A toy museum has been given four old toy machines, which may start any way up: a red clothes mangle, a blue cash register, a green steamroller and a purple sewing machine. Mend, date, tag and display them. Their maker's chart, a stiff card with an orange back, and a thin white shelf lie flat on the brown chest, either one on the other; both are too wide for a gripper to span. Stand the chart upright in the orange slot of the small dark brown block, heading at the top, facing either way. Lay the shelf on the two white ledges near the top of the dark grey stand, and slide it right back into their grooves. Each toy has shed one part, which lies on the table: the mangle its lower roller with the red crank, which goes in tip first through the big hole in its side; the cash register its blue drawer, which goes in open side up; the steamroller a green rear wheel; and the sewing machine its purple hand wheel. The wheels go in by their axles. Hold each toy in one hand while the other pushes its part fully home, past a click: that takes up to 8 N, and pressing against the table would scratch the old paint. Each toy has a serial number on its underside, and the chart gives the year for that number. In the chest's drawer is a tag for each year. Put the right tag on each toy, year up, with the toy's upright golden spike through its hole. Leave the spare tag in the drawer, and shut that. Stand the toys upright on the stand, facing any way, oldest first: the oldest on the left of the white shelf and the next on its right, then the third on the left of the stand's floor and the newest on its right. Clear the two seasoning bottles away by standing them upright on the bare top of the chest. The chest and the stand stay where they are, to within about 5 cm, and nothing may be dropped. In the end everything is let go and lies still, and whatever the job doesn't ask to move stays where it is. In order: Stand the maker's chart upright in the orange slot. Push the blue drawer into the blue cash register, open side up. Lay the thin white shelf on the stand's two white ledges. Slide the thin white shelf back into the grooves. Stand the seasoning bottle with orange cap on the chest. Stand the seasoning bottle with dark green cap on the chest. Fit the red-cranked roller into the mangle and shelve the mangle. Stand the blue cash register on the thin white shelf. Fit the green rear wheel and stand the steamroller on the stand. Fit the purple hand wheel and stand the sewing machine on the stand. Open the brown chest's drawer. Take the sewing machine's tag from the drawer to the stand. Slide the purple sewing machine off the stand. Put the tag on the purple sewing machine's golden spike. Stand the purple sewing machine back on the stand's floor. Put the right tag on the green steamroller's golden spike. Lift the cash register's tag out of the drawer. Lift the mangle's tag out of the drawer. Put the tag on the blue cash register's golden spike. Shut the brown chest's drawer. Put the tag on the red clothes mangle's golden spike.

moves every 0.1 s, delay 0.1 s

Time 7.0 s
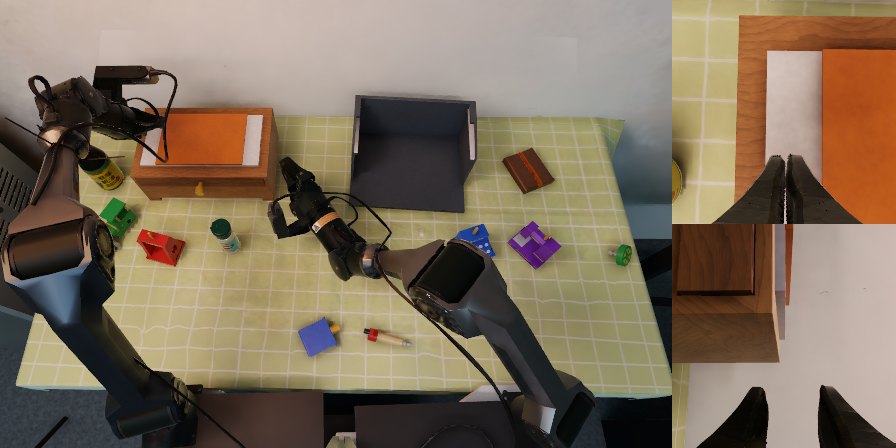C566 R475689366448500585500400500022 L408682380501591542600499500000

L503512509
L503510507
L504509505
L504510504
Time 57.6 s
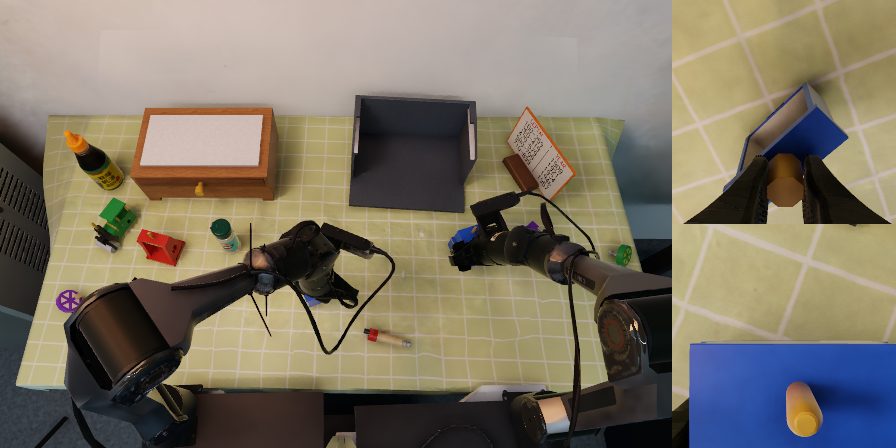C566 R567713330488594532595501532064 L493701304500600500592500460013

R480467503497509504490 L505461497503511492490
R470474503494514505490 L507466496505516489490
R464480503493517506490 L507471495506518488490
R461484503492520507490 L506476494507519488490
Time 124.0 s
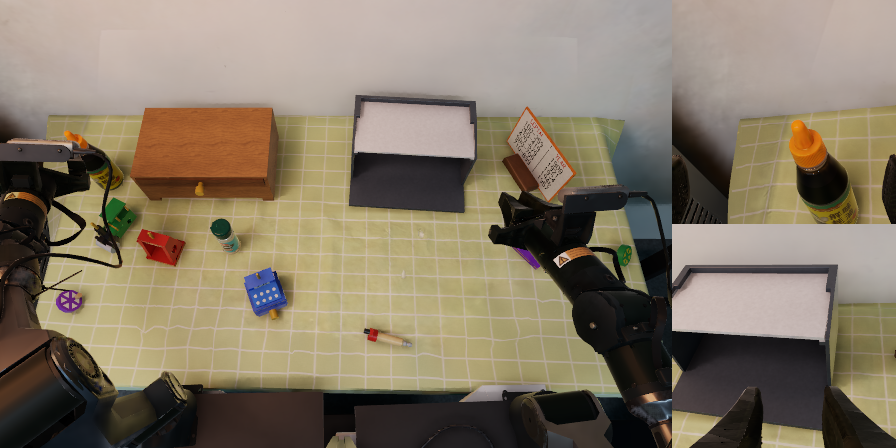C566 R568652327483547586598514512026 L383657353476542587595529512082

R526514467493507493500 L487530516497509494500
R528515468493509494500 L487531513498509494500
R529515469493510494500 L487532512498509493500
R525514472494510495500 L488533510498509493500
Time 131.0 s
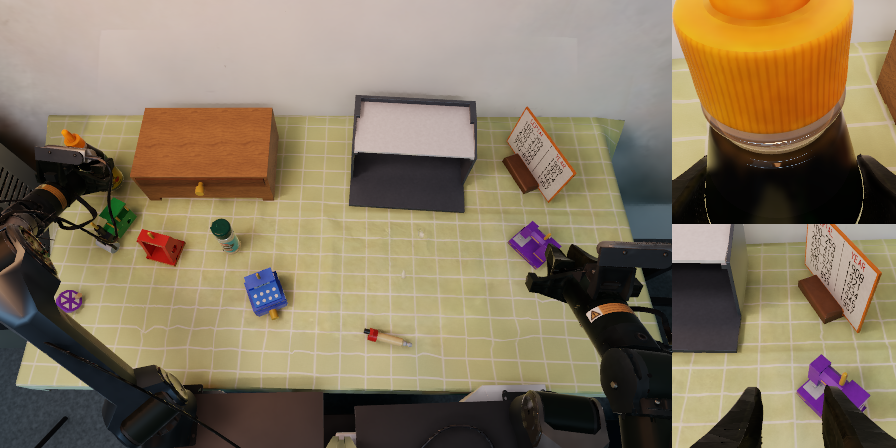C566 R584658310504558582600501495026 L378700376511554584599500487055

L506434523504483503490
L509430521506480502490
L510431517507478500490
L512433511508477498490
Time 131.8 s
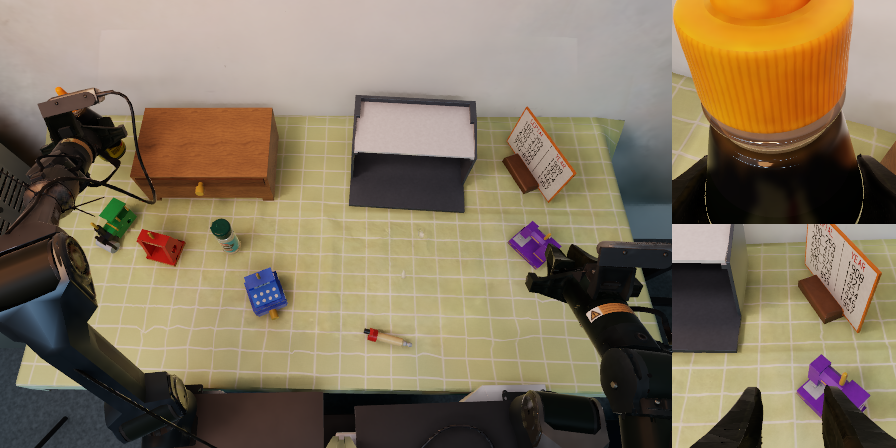C566 R584658310504558582600501495026 L386679382476557578595497531055

L517450510508476501490
L522455515507476503490
L526459517507476504490
L530467513505477504490
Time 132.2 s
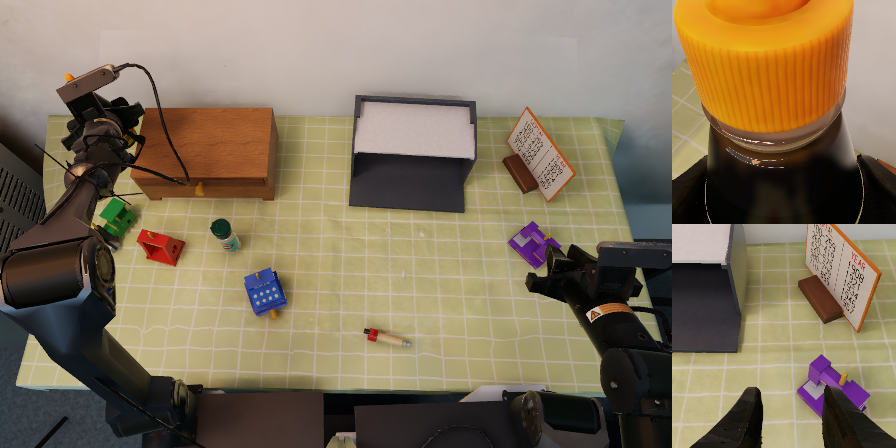C566 R584658310504558582600501495026 L393673385457557570584497554055

L531472507505479504490
L521472503505485503490
L516472500506487503490
L514472500506489503490
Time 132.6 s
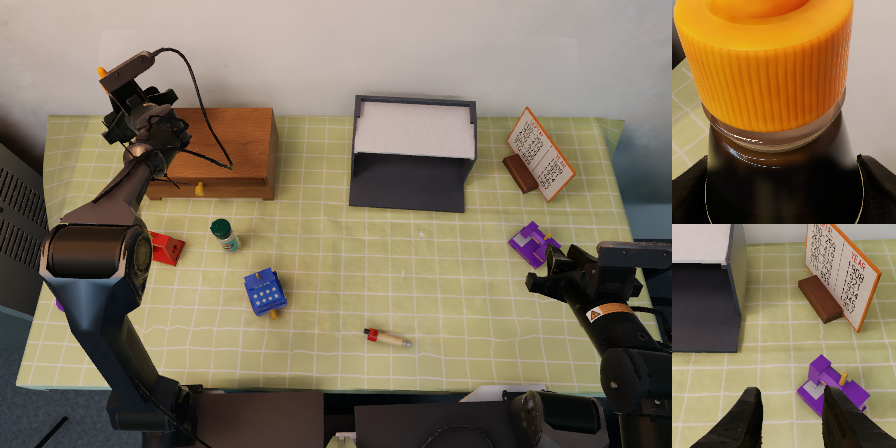C566 R584658310504558582600501495026 L404674387443557559572501569055

L513472498506490503490
L513473499506492503490
L510473501506495502490
L505476502506497502490
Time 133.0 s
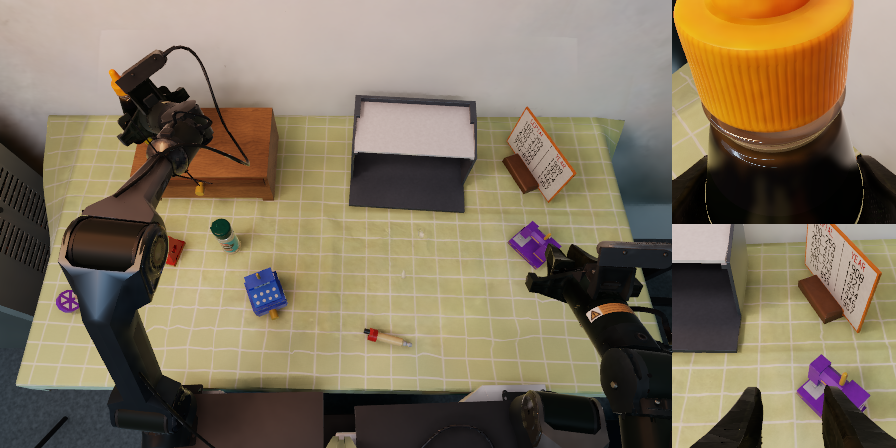C566 R584658310504558582600501495026 L408674386436555553565503576055

L502479502506498502490
L501482502506498502490
L502484502505499502490
L502487503505499502490
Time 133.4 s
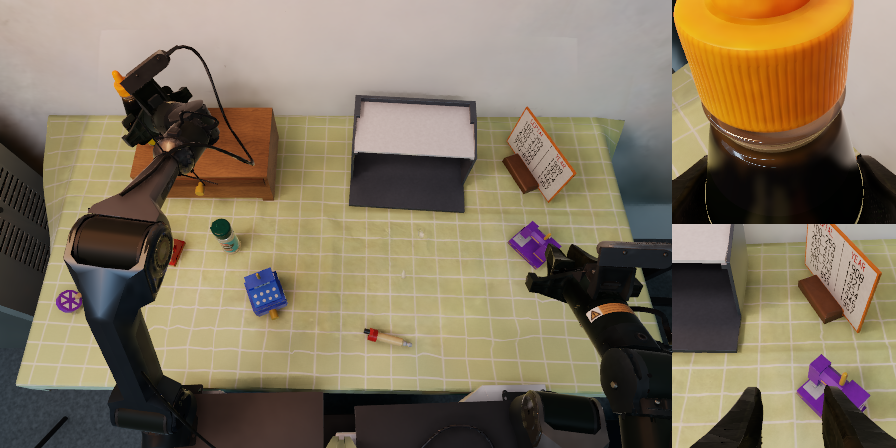C566 R584658310504558582600501495026 L409674385434554552563502578055

L502488503504500501490
L502487503504500501490
L501487503503501501490
L501487503503501501490
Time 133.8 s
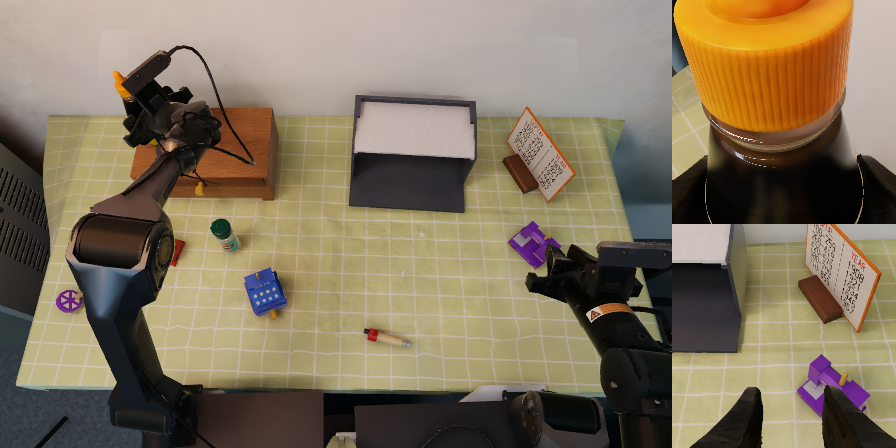C566 R584658310504558582600501495026 L409674385433554552562501578055

L501487503503501501490
L501487503503501501490
L501488502503500501490
L501488502503500501490
L501489502503501501490
L500490502
L499491501
L499492500
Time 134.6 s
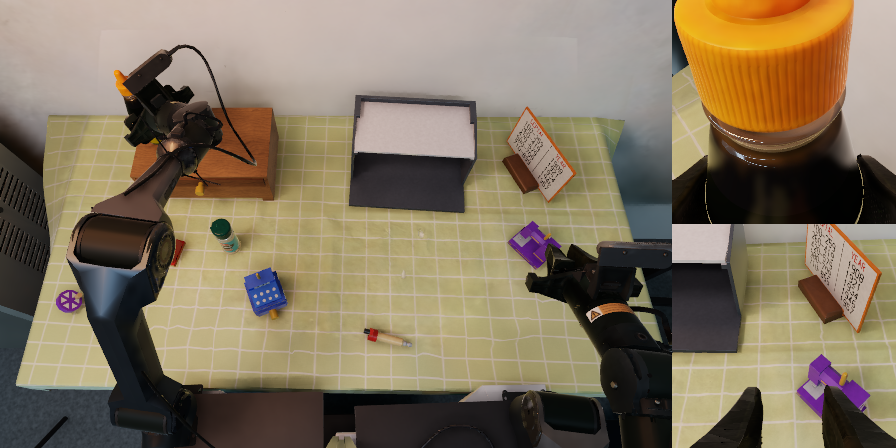C566 R584658310504558582600501495026 L410673386433553553563501578055

L499493500
L499494500
L499496500
L500498500
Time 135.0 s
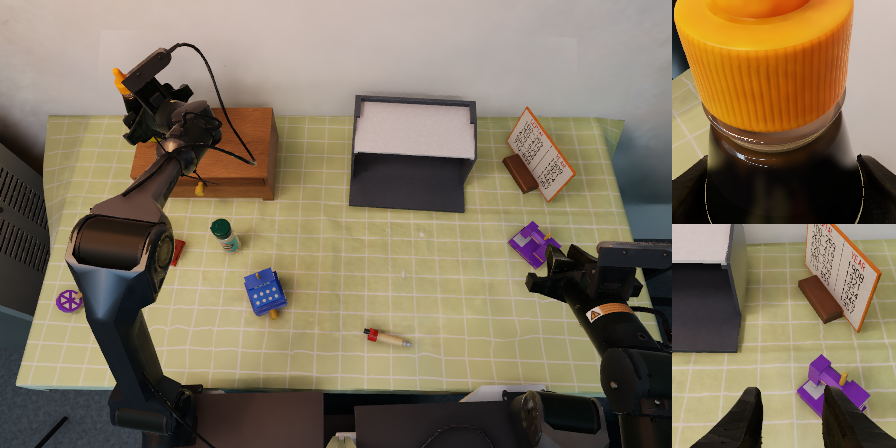C566 R584658310504558582600501495026 L410672386433552553563500578055

hold
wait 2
L500503500
L501506501499499501490
L501509501
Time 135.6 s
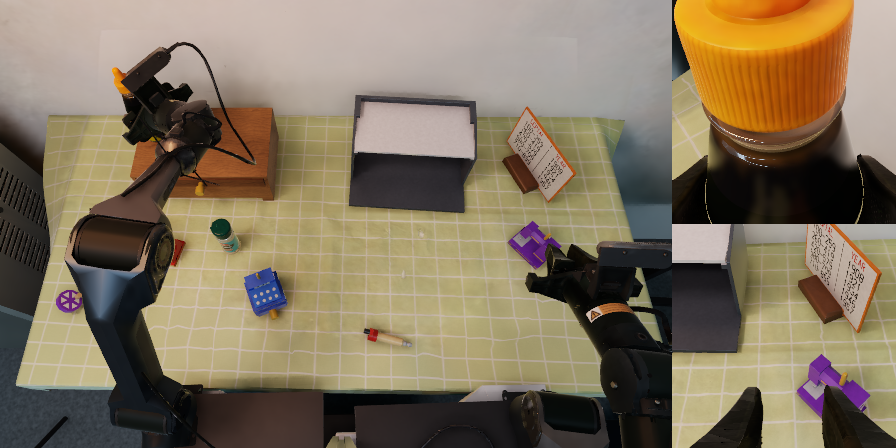C566 R584658310504558582600501495026 L410672386433552554563500578055

L501511501
L501514500
L501516500497499501490
L501514499497499501490
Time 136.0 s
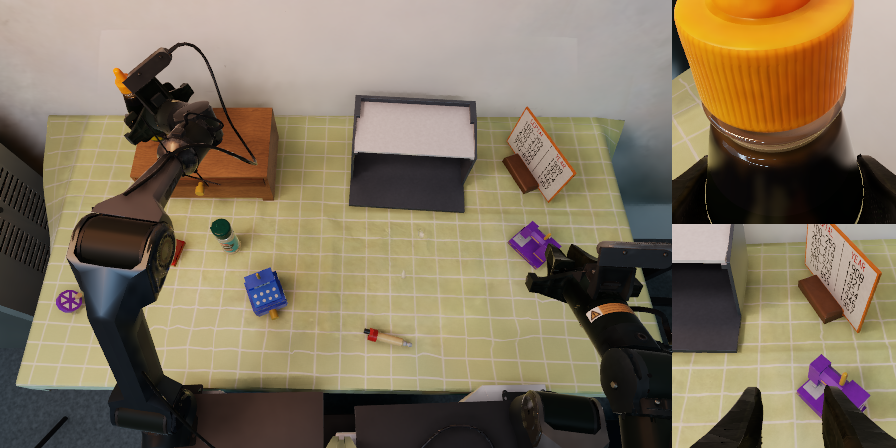C566 R584658310504558582600501495026 L410673387433551554562499578055

L500512498497500501490
L500510498
L500509498
L500509498
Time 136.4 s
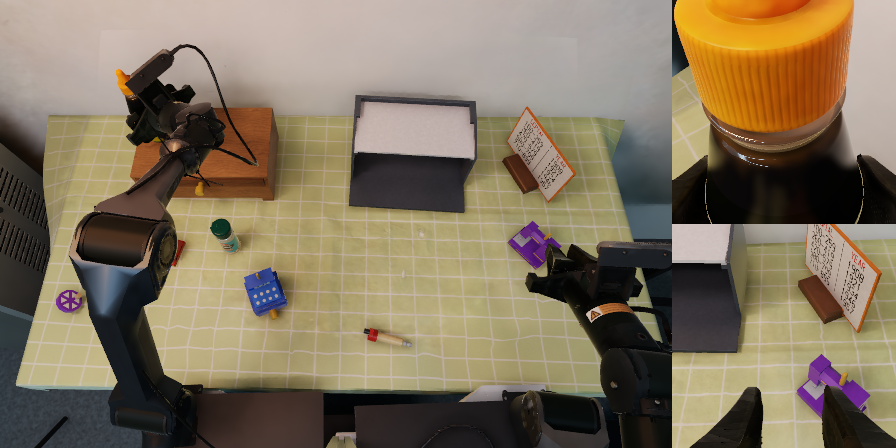C566 R584658310504558582600501495026 L410674387433551554563500578055

L500510498497499501522
L500509498497499501522
L500507498498499501518
L500508498
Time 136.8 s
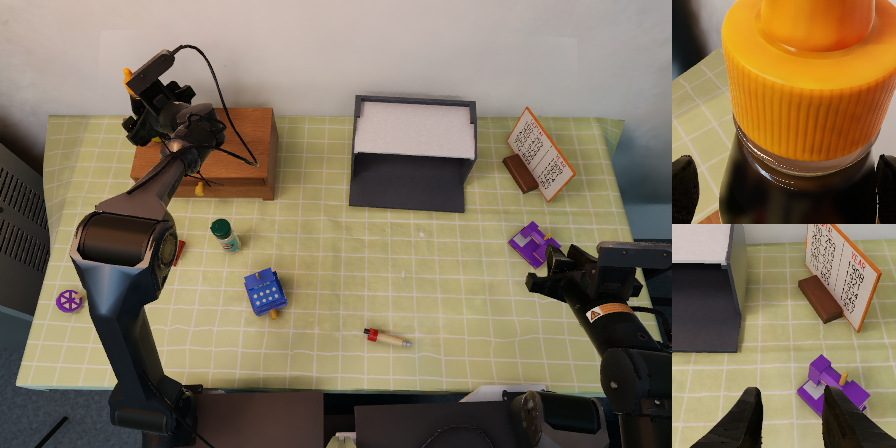C566 R584658310504558582600501495026 L410673387432550554562501578075

L500508498
L500507499
L500506499
L500504499
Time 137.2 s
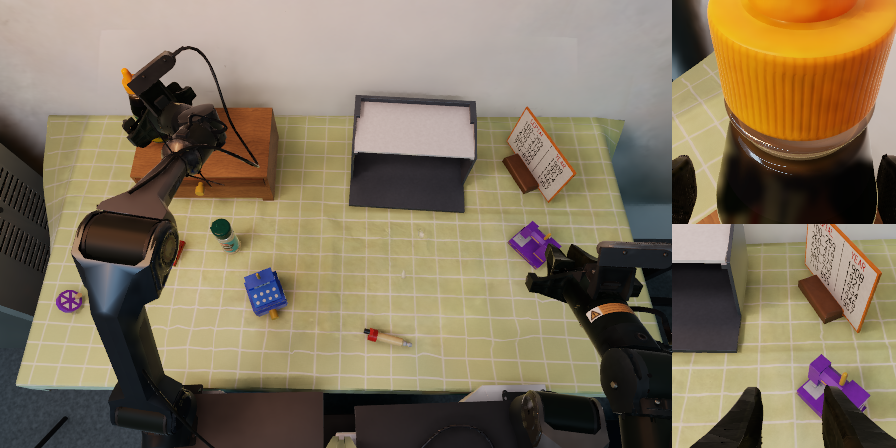C566 R584658310504558582600501495026 L410675387432550553562502578076

L500502499
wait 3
L508495493
L516489487
L524486480499501499500
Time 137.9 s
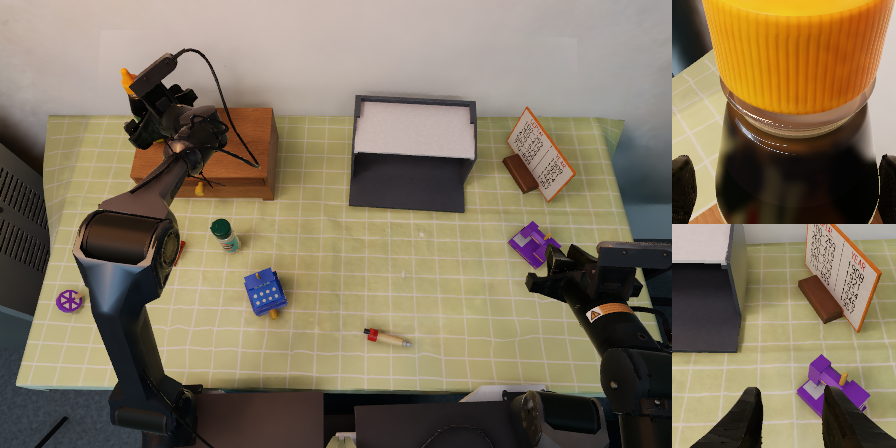C566 R584658310504558582600501495026 L411675386432551552562503578076

L528483476499503498500
L527489471498505496488
L525496469496506495488
L523503468494507495493
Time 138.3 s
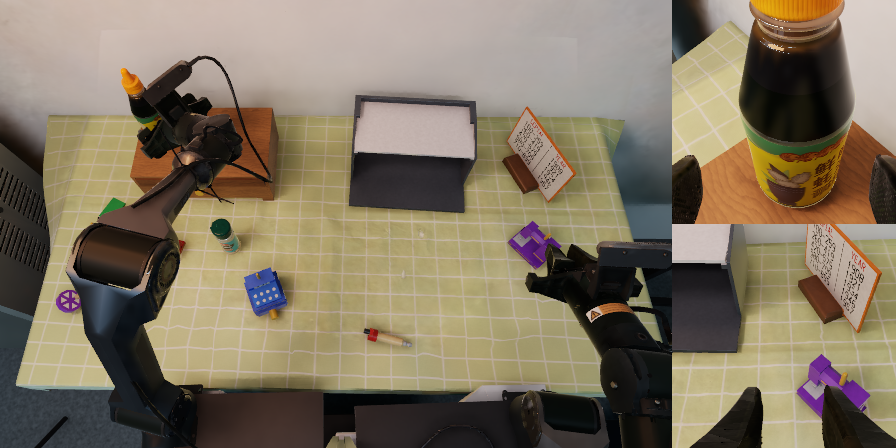C566 R584658310504558582600501495026 L420672377435554553564503577068

L522506468494509494500
L523508469494510493500
L524509469494511493500
L525509470494511493500
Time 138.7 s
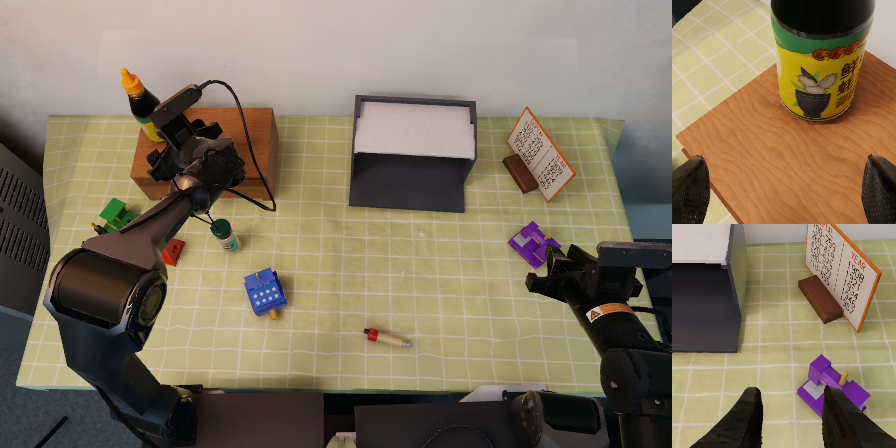C566 R584658310504558582600501495026 L426675365442562552570505571064

L525510470494511493500
L525510470494511492500
L525510469494510492500
L525510469494510492500
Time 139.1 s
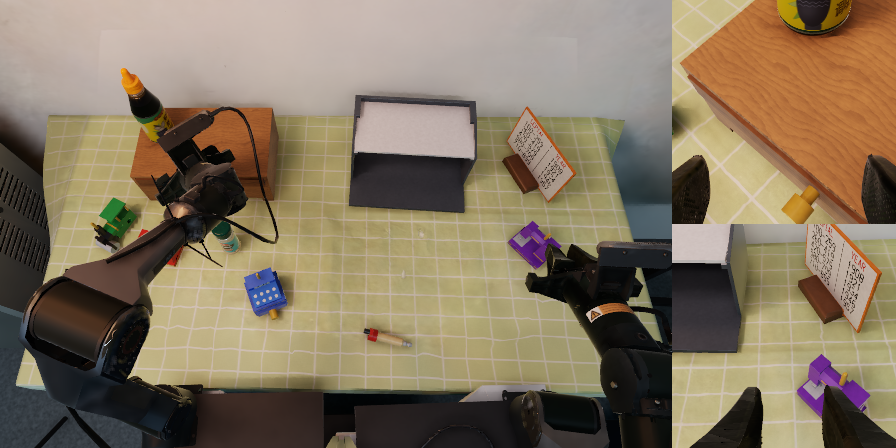C566 R584658310504558582600501495026 L433679354452570552577505564064

L525510469494511492500
L525510469494511492500
L526510469494511492500
L526511469494511492500
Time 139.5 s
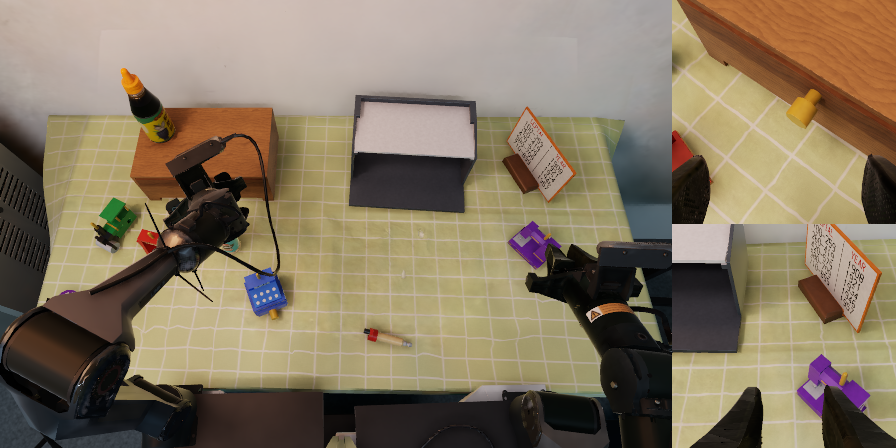C566 R584658310504558582600501495026 L440683343462578550583504556064

L524511472495510492500
L518507481497508494500
L516507485498507495500
L514507487498507495500
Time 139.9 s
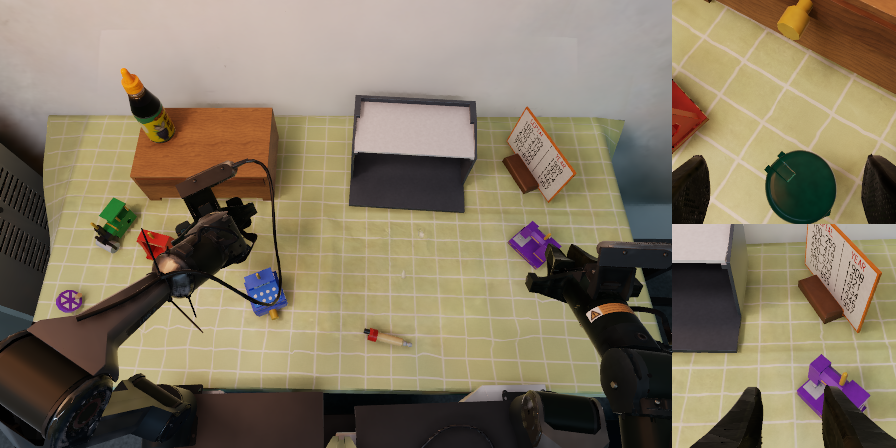C566 R584658310504558582600501495026 L445687333471583547587503549064

L514508488498507495500
L512506490499506495500
L510503495500505496500
L506503500501503497500
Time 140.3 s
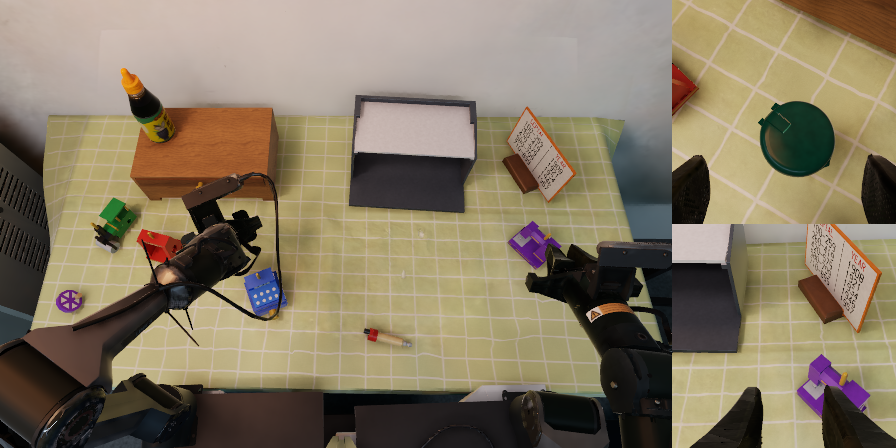C566 R584658310504558582600501495026 L448690329476586545589502545064

L504504504501503498500
L503505505501502498500
L501507506
L500509507
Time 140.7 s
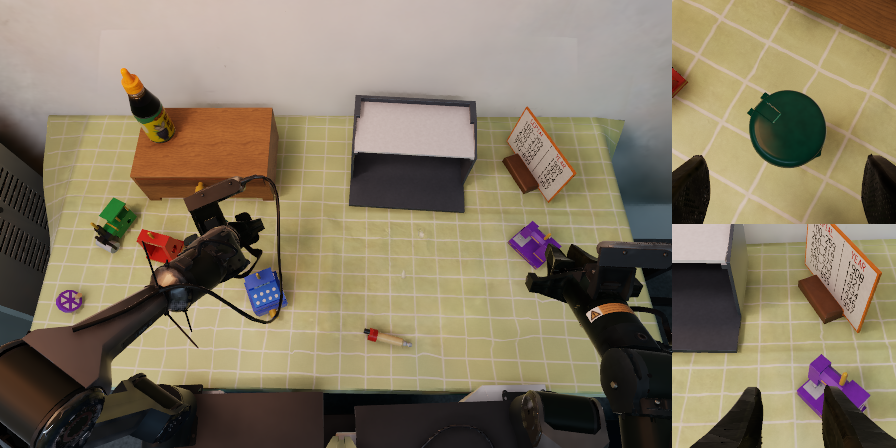C566 R584658310504558582600501495026 L449691329478586545590500544064

L499508506
L500505505
L500502504
L500501503
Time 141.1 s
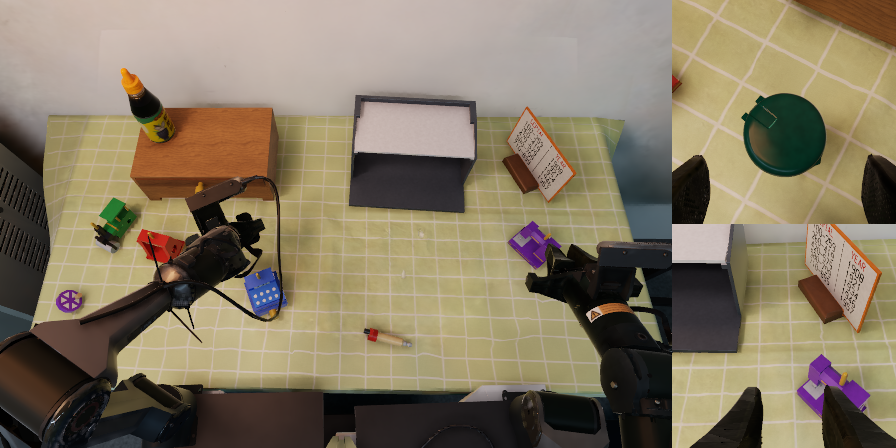C566 R584658310504558582600501495026 L449693329478586545590500543064

L500501503
L500501503
L500501502
hold
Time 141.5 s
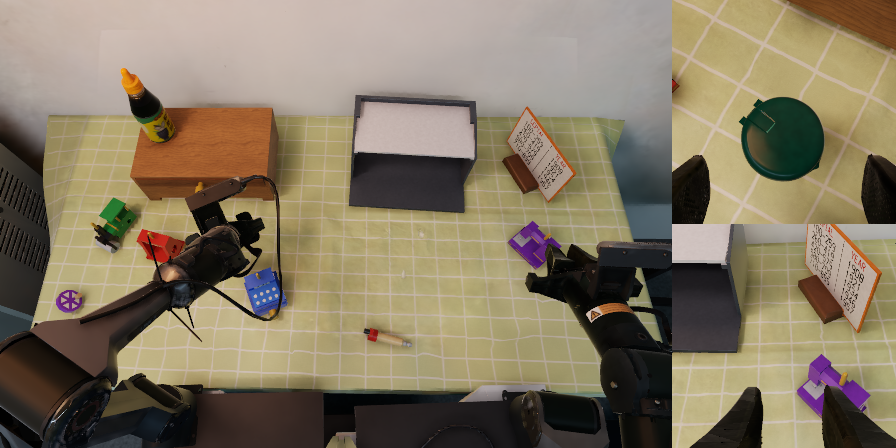C566 R584658310504558582600501495026 L449693330479586546590499543064

hold
hold
L497510504
L495518507
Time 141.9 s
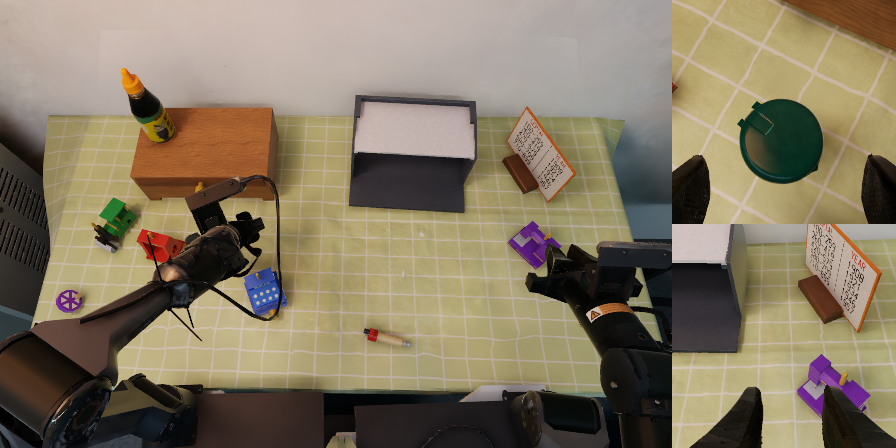C566 R584658310504558582600501495026 L449694330479586546590499543064

L495519507
L497516506
L497513506
L497511506
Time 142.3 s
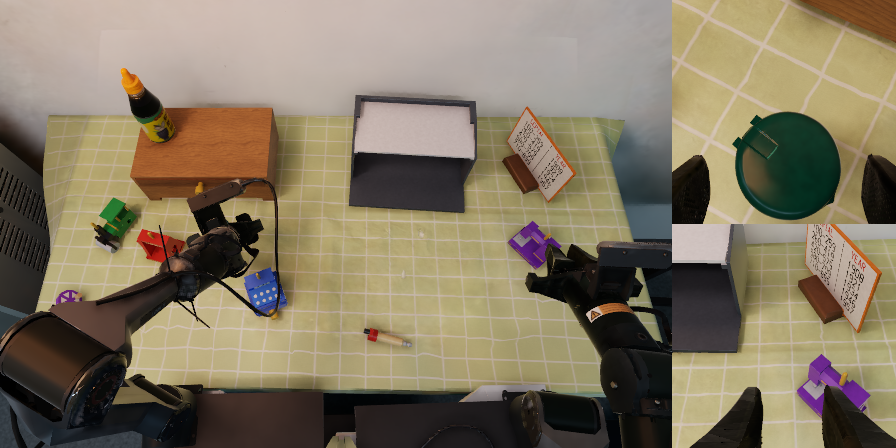C566 R584658310504558582600501495026 L447700332479586546591500542064

L498510505
L498508504
L498508504
L498507504
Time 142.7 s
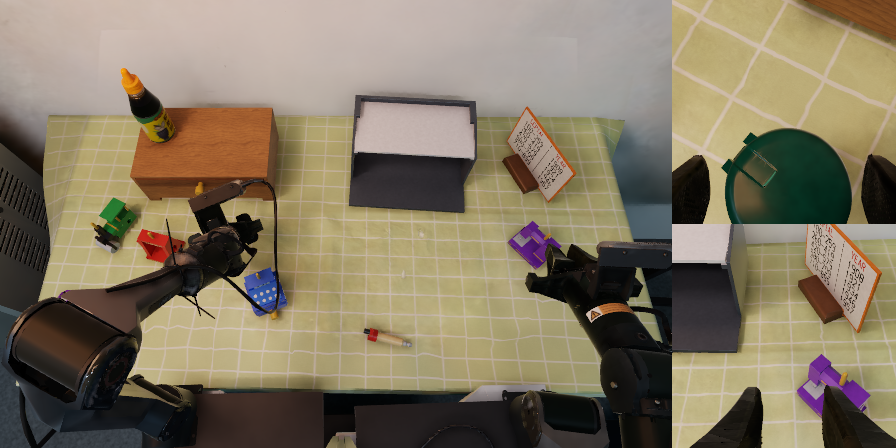C566 R584658310504558582600501495026 L447703334479586546591500542064

L498507504
L498505503
L499502501
hold
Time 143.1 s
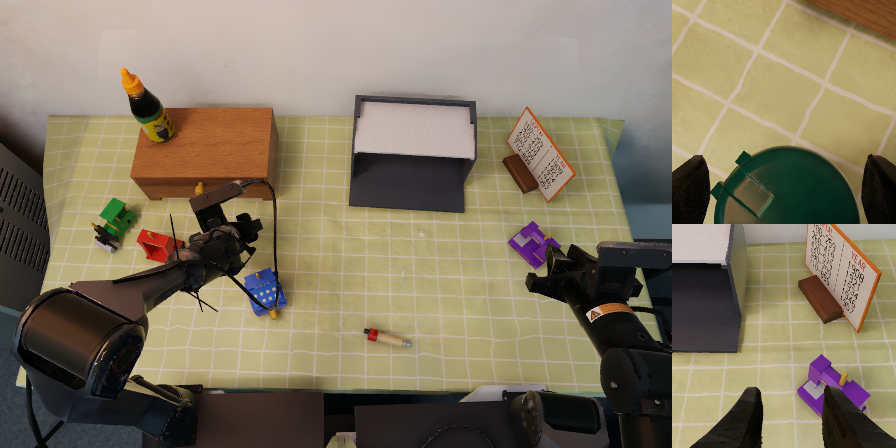C566 R584658310504558582600501495026 L446705335480586546591499542064

L500500500500499501460
L500500500500499501460
L499500500500499501460
L499499500500499501464
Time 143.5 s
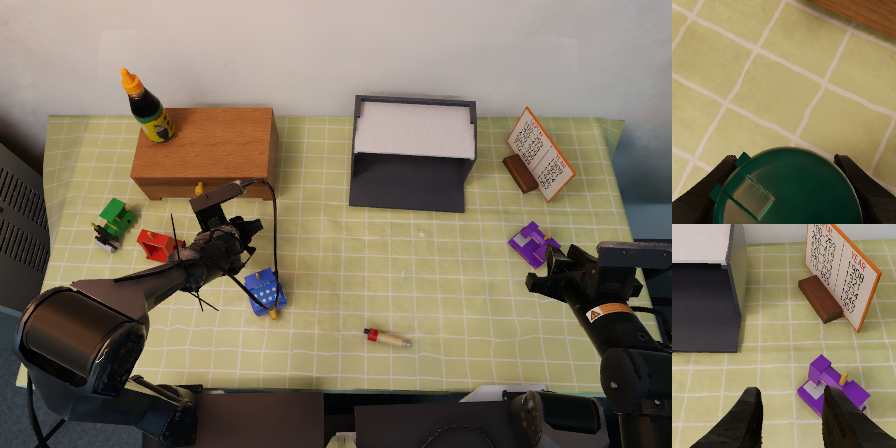C566 R584658310504558582600501495026 L446705335480586546591499542037

L499499500500500501464
L499499500500500501464
hold
hold
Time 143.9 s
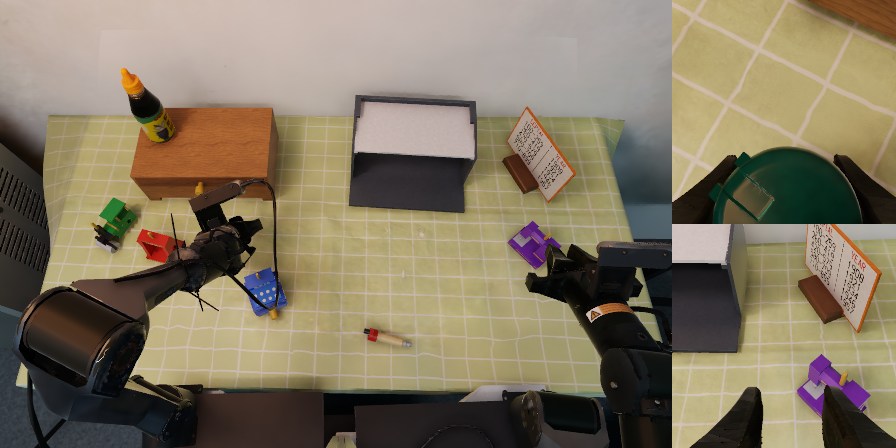C566 R584658310504558582600501495026 L446705335479586546591499543037

hold
hold
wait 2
L501487501
L501474501
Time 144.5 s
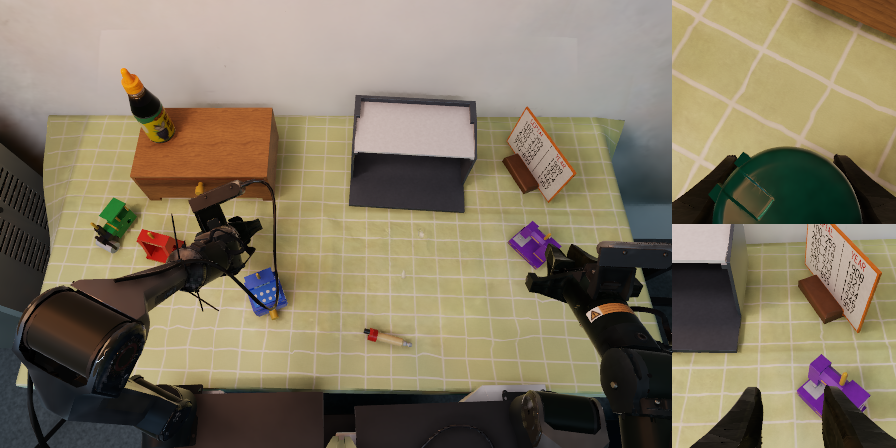C566 R584658310504558582600501495026 L446705335478586546591500542037

L500462506
L499456510502501499490
L497455513502502499490
L495454514501503499490
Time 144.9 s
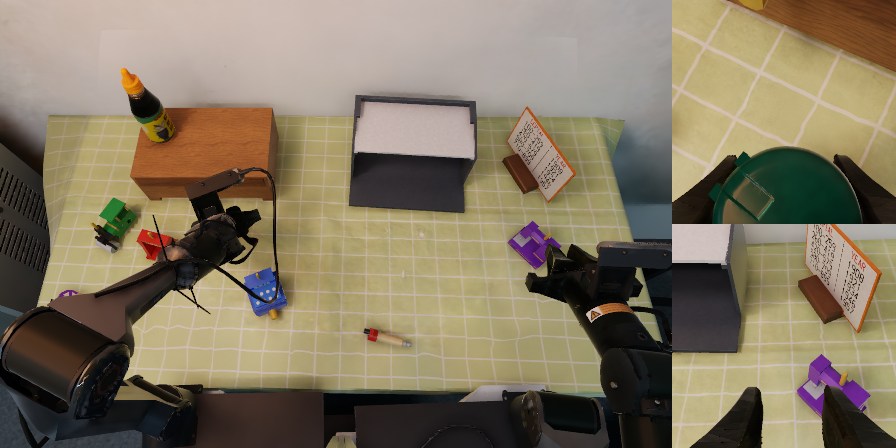C566 R584658310504558582600501495026 L446695337478586546591501540037

L495454514500505499490
L496454513500507499490
L499455515501508498490
L502456517501508498490
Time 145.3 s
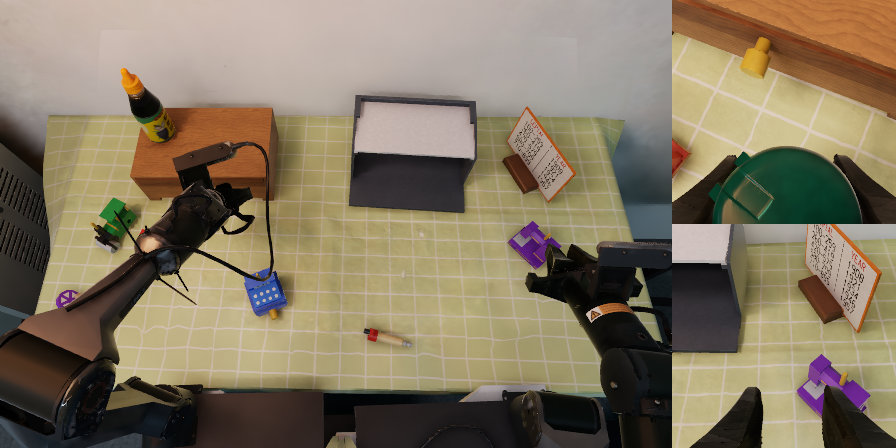C566 R584658310504558582600501495026 L445682341481587546594503535036

L506461524502508497490
L508466530502507498490
L510476536501506498490
L511484539500505499490
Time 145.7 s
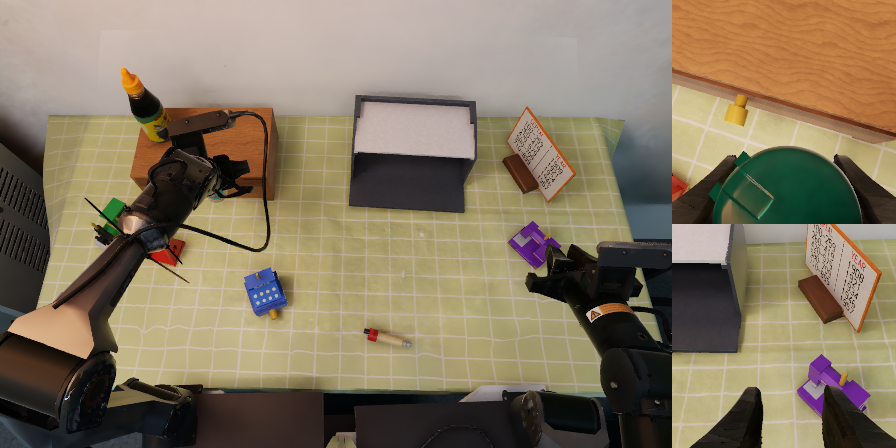C566 R584658310504558582600501495026 L447670349486587548597501526036

L511490541501504499490
L511491541501504499490
L510493542501504498490
L510494543501504498490
